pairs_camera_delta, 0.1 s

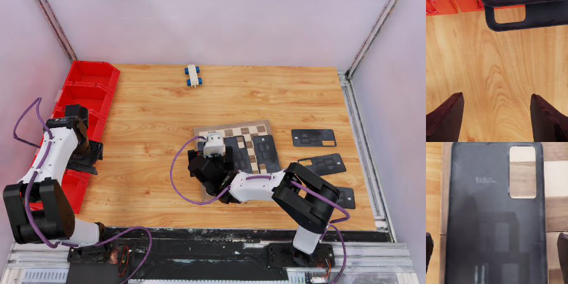R -10 63 1041, -10 -51 85, 99 -9 6, 91. L -380 73 978, -26 40 88, 15 -88 45, 47. Camera 992, 1 -49 -87

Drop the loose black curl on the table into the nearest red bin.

R: position x=+0 y=+0 z=+0 rotation rx=+0.0 ry=+0.1 rz=+0.0 grip=+1 | L: position x=+23 y=+39 z=-6 rotation rx=+1.2 ry=+5.5 rz=+2.6 grip=-24
